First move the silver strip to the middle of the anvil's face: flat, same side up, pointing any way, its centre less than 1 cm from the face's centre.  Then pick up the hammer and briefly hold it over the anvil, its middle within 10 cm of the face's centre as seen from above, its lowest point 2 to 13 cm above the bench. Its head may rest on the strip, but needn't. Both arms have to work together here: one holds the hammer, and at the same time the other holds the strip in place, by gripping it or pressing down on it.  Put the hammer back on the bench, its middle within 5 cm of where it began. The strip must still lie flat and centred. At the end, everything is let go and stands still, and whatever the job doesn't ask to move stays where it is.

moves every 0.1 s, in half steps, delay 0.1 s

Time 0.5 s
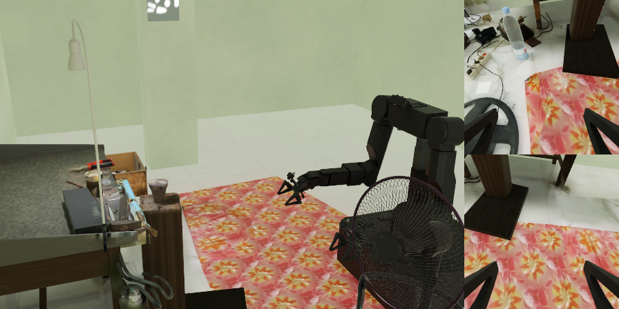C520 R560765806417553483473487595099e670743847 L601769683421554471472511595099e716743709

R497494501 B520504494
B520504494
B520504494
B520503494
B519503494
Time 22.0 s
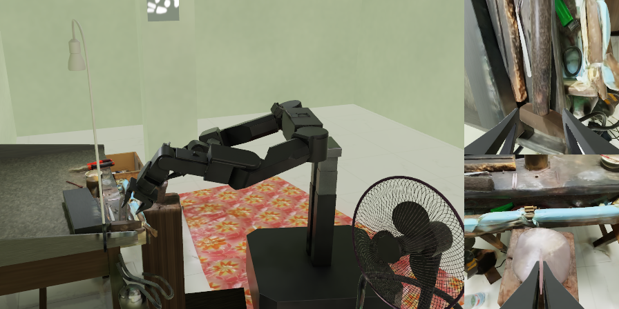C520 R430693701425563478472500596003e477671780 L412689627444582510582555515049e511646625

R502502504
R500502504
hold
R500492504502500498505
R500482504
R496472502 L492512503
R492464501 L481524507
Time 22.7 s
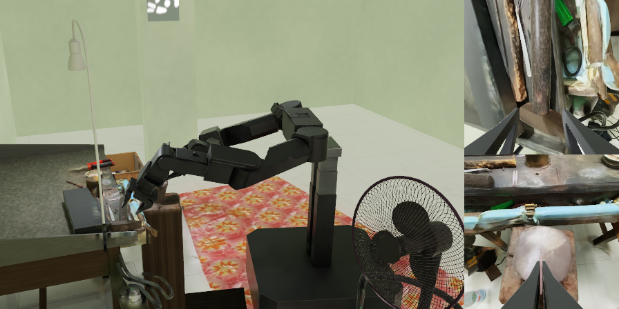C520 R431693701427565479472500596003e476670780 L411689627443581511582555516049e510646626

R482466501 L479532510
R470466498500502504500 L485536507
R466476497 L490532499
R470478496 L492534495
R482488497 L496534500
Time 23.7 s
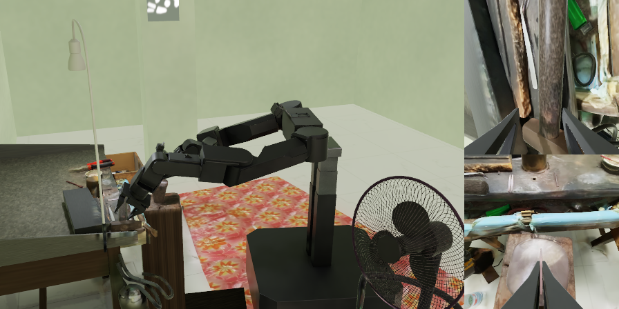C520 R426693700427565480473499596003e476670779 L405695628442581511581556516049e505646631

R498508498 L504526500
R498506498 L504522498
R500506500 L504520500
R500506500 L504518502
R500506500 L504518502
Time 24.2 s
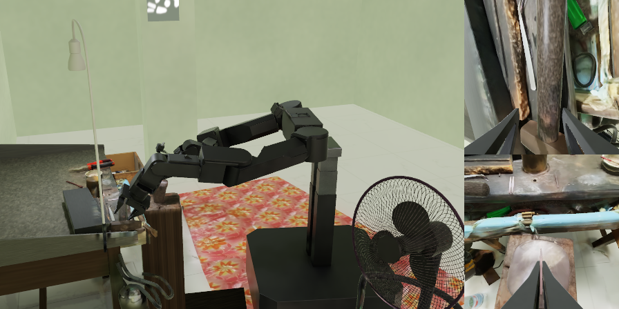C520 R425693700426564479473500596003e477670779 L405696628442581511581556516049e504647632

R500506500 L504516502
R500506500 L502508502
R500506500
R500506500
R500504500
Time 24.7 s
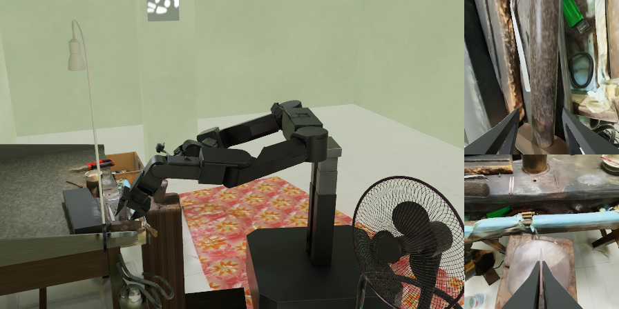C520 R425693700426564479473500596003e477671779 L405698628443582511582555516049e504647632

R500506500
R500504500
R500504500
R500506500
R500504500 L500500500500498500460
R500506500 L500500500500498500460
R500504500 L500498502504500500465
R500504500 L500496500502500502473
R500504500 L498496500500500502473
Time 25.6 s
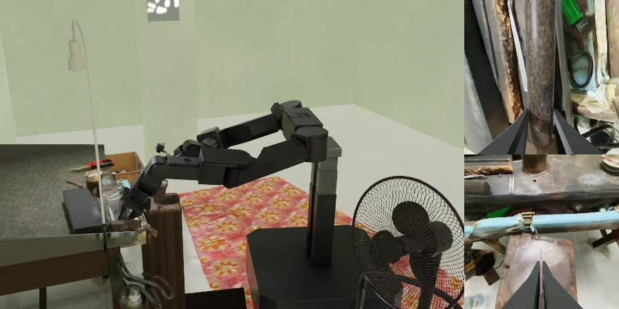C520 R425693700426564479473500596003e477671779 L405699628444582510582555516027e504648632

R500504500 L500498498500500500473
R500504500
R500506500
R500504500 L500496500
R500504500
R500504500 L500498496
R500504500 L500498496
R500504500
R500504500 L500496500
R500504500 L500496500
R500504500
R500504500
R500504500
R500504500
R500504500 L502474500
R500504500 L504452500
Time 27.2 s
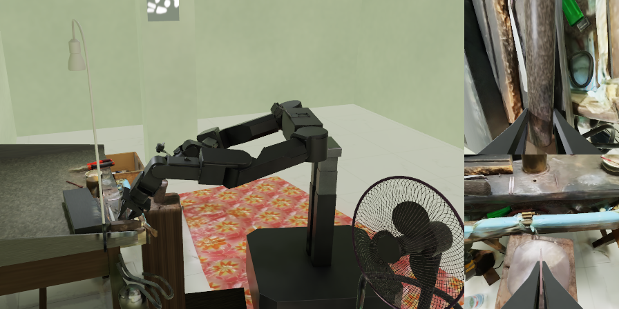C520 R425693700426564479473500596003e477671779 L406699628444582510583554516027e505648631

R500504500 L507424515502496502490
R500504500 L506402527504494506490
R500504500 L506402553509494511490
R500506500 L509418565511488511490
R500504500 L516448573514488507490
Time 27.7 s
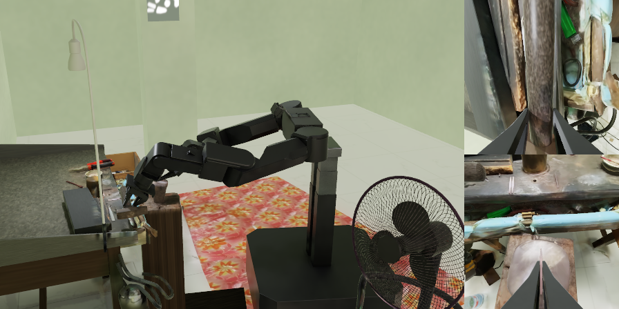C520 R425693700426564479473500596003e477671779 L410684636445583507581552527027e507649629

R500504500 L514482549508496503490
R500506500 L513482543506494502490
R500504500 L516458555510486505490
R500504500 L518450578512490507490e509522493
R500504500 L516468557506496504490e507506492
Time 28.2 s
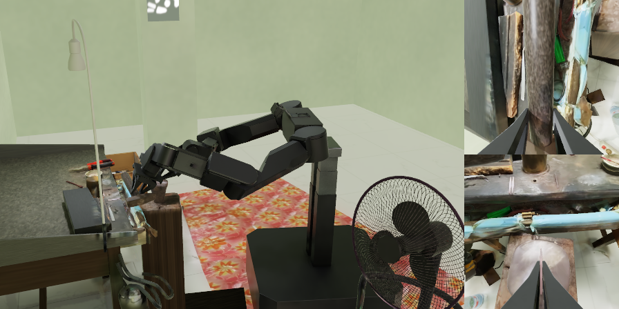C520 R425693700426564479473500596003e477671779 L415682650446584510579545542027e509660627

R500504500 L516472547500494504490
R500504500 L522472548506486500490
R500504502 L527470566508490503490
R500504502 L516472551504496504490e507482492
R500504500 L510474551502504506490e502468494
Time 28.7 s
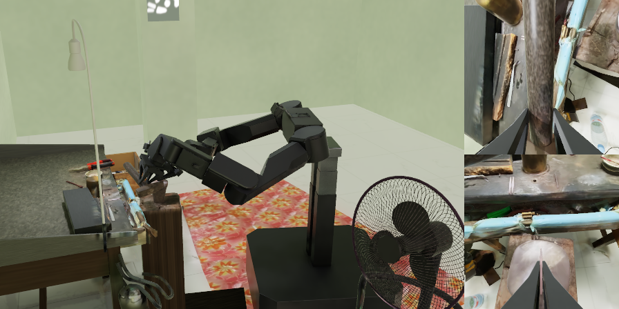C520 R425693700426564479473500596003e477671779 L419679664447584510575541552027e509663626

R500504500 L509474535494500506490
R500504502 L508466533500500506490
R500504500 L506468533500502506490
R500504500 L502472526500502506490e502460496
R500504500 L502474528500504506490e502454496
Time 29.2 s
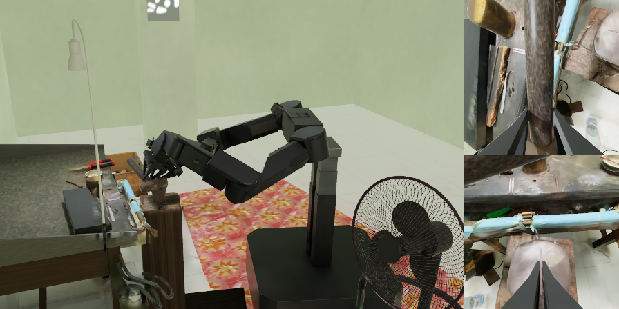C520 R425693700426564479473500596003e477671779 L420679669447585508574541553027e509660626

R500504502 L505470518496504506490
R500504502 L501468508
R500504502 L501474510
R500504502 L501474514e502462498
R500504502 L500474520e502456500
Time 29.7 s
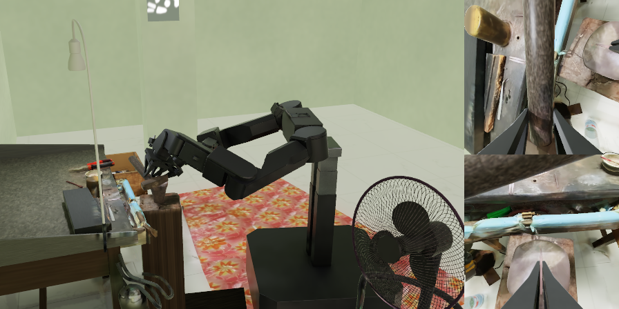C520 R425693700426564479473500596003e477671779 L421679675447584509575541552027e508656627

R500504502 L501470508496500506490
R500504502 L500470500
R500504502 L500474498
R500504502 L500474498
R500504502 L500474498
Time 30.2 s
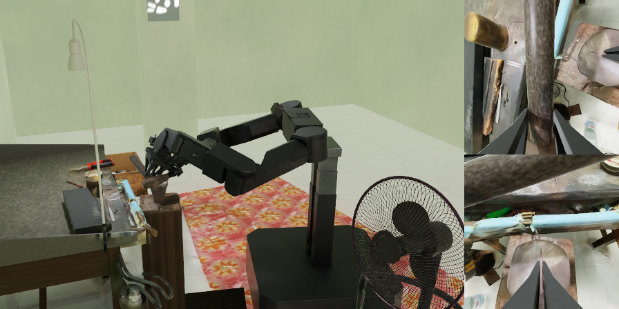C520 R425693700426564479473500596003e477671779 L421679676447584508575542551027e508652627

R500504502 L500478496
R500504502 L500486498
R500504500 L500494500
R500504502 L500496502
R500504502 L500496500
R500504502 L500496500
R500504502
R500504502
R500504502
R500504502
R500504502
R500504502
R500504502
R500504502
R500504502
R500504502
R500504500 L495504482498504500490
R500504502 L489508463494508502490
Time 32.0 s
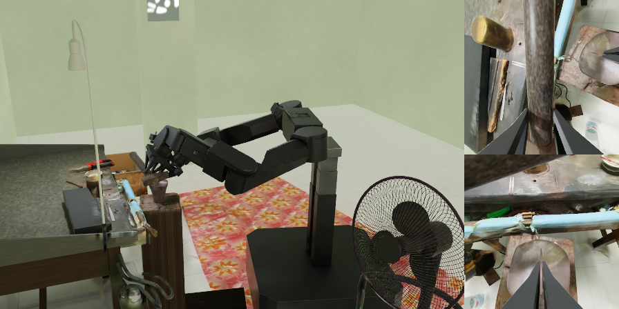C520 R425693700426564479473500596003e477671779 L421676677445583509575544549027e509651626

R500504502 L481514434492506501490
R500504502 L476520414492504499490
R500504502 L479526412492504497490
R500504500 L478526416492504497490
R500504502 L478526420492506499490
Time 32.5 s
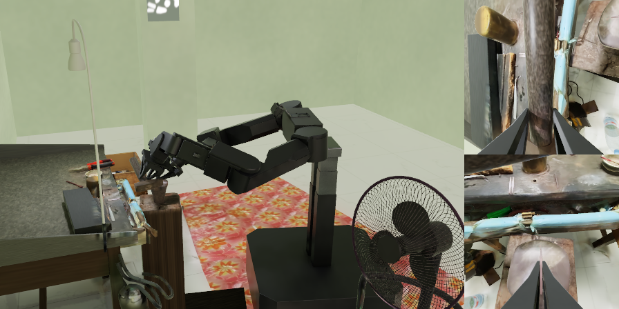C520 R425693700426564479473500596003e477671779 L417678662444582511579549536027e511649625

R500504502 L478524416492506499490
R500504502 L487518439
R500504502 L487518439496500498490
R500504502 L485522435492508499490
R500504502 L482522424492506497490
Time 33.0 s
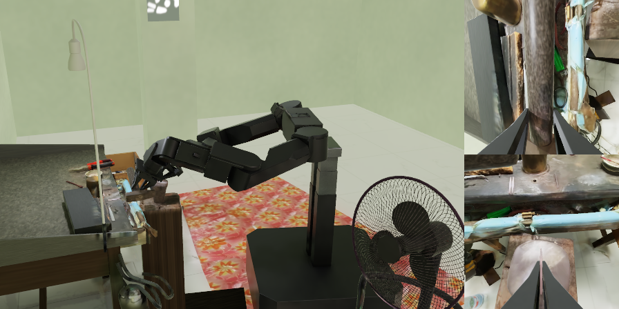C520 R425693700426564479473500596003e477671779 L413682647443581512581553526027e511646625

R500504502 L486516449
R500504502 L483518459496502498490
R500504502 L477528460492514499490
R500504500 L480528452490510497490
R500504500 L485538461494502498490
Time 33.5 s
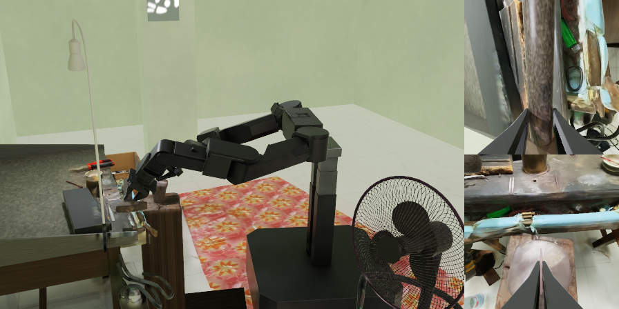C520 R425693700426564479473500596003e477671779 L409686632443581512582555516027e509642627

R500504502 L486544479
R500504502 L486548493
R500504502 L490550503496500494490
R500504502 L494552504496500494490
R500504502 L496550500496500494490
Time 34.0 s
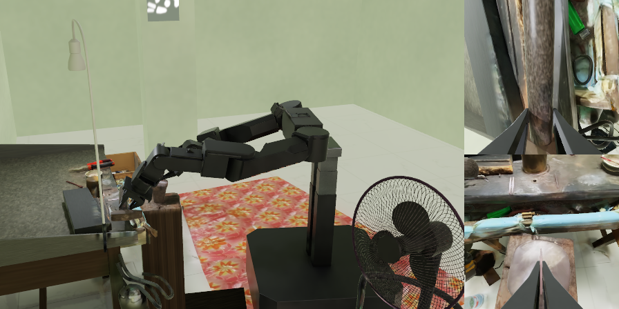C520 R425693700426564479473500596003e477671779 L406690629442580512581556516027e507641630

R500504502 L498546498496498494490
R500504502 L496542502496498496490
R500504502 L497536508
R500504502 L497536508
R500504502 L495536508
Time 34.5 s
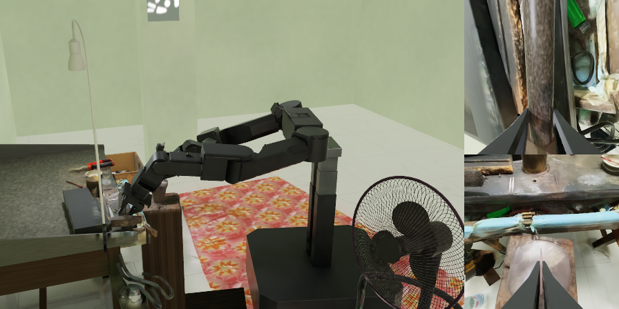C520 R425693700426564479473500596003e477671779 L406694627442581510581556517027e506643631

R500504500 L497538508
R500504500 L499534508498502494490
R500504502 L500530504498500494490
R500504502 L500526502496500494490
R500504500 L500524506
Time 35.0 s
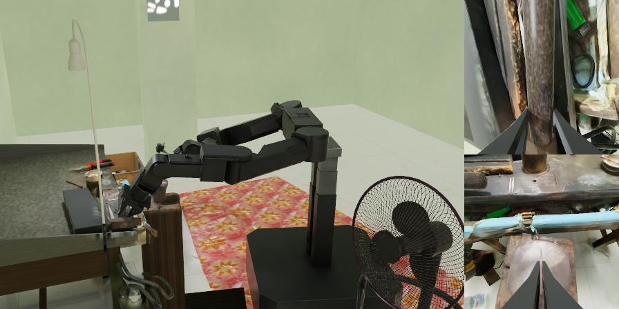C520 R425693700426564479473500596003e477671779 L405696628442580512581556517027e505643632

R500504500 L500522504494500496490
R500504502 L500520504
R500504502 L502518506
R500504502 L502514504
R500504502 L500506504
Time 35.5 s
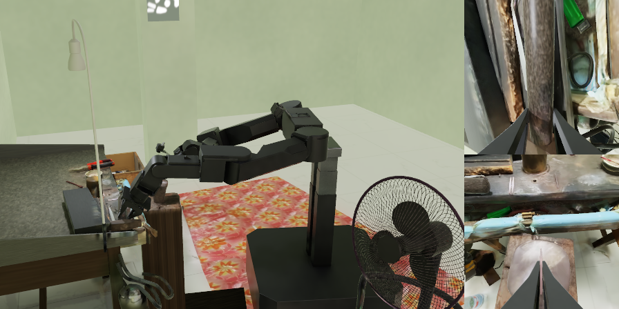C520 R425693700426564479473500596003e477671779 L405698628443582511582555516027e504644633

R500504502
R500504502
R500504502
R500504500
R500504502500500498516 L500502498500500500518
R500504502500500498516 L500502498500500500518
R500504500500500498511 L502502500500500500517
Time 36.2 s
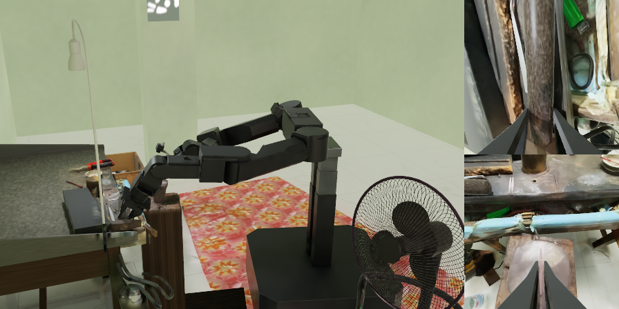C520 R425693700426564479473500596015e477671779 L405698629443581511582555516041e504644633

R502504500 L502502500
R502504500
R502504500
R502504500
R502490500 L510488497
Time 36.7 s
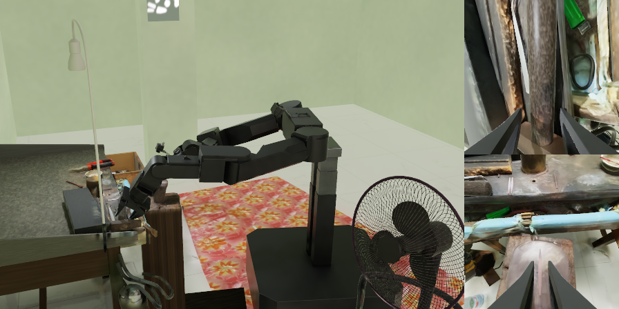C520 R425693701426564480473500596016e477671779 L405698629443581511582555516044e504644632

R502474500 L518476495
R514456503 L524464496
R524440506 L527452486
R538422507500496506500 L533432486
R543404511497496510500 L539420491
